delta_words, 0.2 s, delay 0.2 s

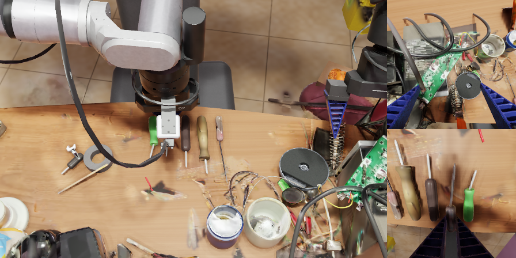R -54 707 451, 1 100 0, -100 1 -5, 16. L 290 556 322, -7 84 -54, -99 0 12, 103. Camera 753, 0 86 52, 100 0 0

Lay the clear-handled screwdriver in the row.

R right 2 down 17 tipaway 0 close 16 L right 0 tipaway 0
